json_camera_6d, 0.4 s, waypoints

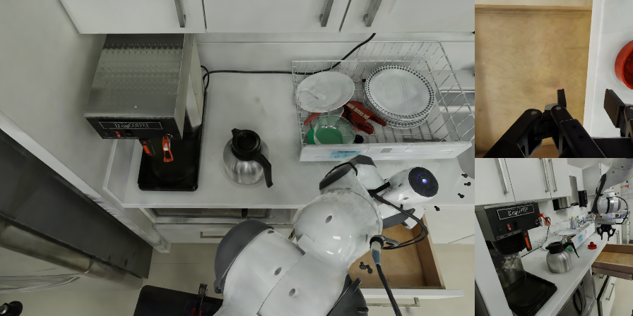R 403 165 970, 1 33 94, 1 -94 33, 46. Camera 1023, -1 -45 -89
{"arm": {"position": [0.403, 0.165, 0.970], "rotation": [-1.000, -0.005, 0.011, 0.009, -0.944, 0.331], "gripper": 0.046}}

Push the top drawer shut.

{"arm": {"position": [0.412, 0.320, 0.913], "rotation": [-1.000, 0.005, 0.016, -0.004, -1.000, 0.005], "gripper": 0.046}}
